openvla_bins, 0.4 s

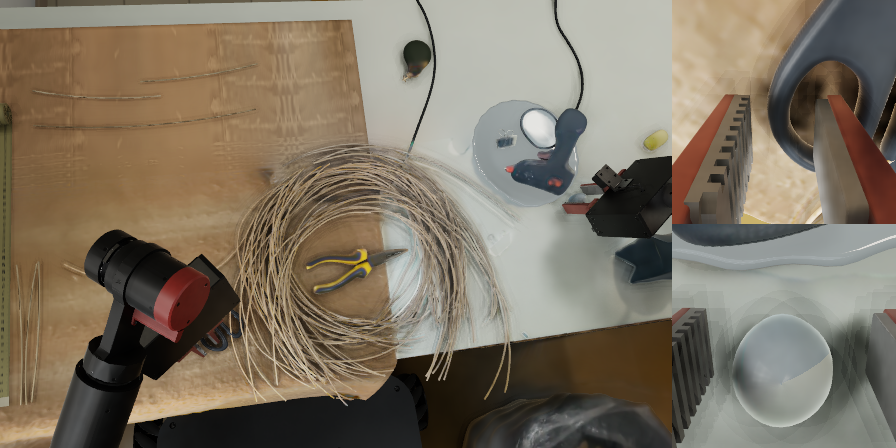R 412 -43 890, -38 -1 92, 72 -63 29, 43. L -182 165 735, 6 46 89, 69 -66 29, 17. Camera 792, 15 -27 -95

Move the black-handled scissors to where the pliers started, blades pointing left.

128 128 128 128 128 128 156 128 129 131 128 128 128 65
